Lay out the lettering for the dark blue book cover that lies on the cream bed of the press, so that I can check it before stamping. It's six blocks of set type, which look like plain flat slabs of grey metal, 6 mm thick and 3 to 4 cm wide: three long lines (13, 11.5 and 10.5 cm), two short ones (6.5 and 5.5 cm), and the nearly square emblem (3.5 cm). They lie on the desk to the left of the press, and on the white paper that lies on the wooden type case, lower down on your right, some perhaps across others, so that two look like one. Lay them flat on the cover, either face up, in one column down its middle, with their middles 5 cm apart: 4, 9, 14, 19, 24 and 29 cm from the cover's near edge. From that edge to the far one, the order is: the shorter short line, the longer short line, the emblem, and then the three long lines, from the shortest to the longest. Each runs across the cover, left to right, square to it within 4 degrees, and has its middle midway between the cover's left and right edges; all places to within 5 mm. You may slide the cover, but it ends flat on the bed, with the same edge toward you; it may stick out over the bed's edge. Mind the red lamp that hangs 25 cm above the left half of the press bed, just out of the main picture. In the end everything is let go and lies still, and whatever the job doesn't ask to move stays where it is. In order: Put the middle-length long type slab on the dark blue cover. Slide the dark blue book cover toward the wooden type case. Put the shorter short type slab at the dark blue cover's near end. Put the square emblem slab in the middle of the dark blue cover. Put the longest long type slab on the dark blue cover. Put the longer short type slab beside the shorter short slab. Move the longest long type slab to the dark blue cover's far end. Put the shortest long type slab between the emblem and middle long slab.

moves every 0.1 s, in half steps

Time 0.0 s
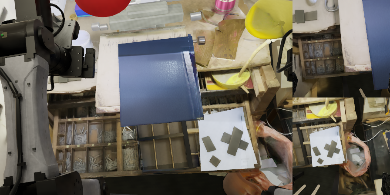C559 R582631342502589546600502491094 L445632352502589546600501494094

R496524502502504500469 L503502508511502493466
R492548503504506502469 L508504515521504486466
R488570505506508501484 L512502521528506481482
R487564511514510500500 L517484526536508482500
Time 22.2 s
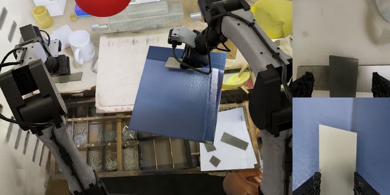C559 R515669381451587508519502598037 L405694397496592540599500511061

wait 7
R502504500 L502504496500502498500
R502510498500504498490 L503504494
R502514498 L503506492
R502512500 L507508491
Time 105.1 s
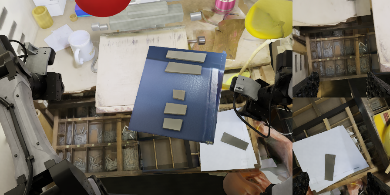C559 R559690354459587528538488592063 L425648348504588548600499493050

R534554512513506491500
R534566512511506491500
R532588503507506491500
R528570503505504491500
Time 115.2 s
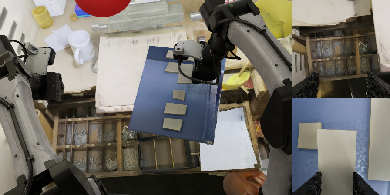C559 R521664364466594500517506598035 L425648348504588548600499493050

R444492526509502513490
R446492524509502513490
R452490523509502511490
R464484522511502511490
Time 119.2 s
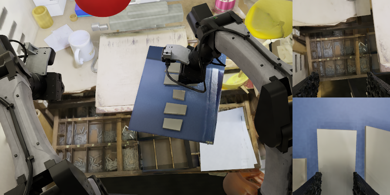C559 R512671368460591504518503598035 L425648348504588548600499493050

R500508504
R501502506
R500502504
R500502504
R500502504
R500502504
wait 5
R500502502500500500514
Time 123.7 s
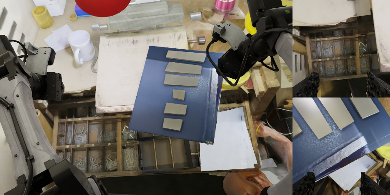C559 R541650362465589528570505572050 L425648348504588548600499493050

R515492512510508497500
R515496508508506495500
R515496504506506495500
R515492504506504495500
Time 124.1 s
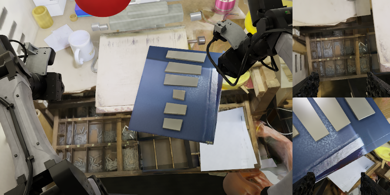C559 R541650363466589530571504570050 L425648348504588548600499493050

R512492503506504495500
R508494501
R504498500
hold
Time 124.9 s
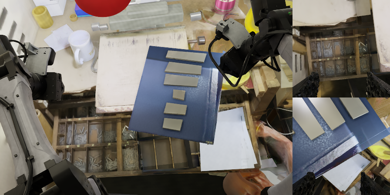C559 R543649363468589533572501569050 L425648348504588548600499493050

hold
hold
hold
hold
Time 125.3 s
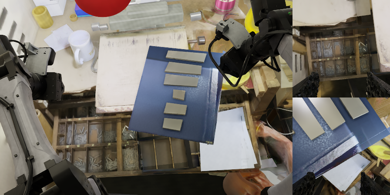C559 R543649363468589533572501569050 L425648348504588548600499493050

hold
hold
hold
hold
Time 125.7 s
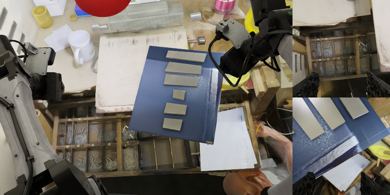C559 R543649363468589533572501569050 L425648348504588548600499493050

done
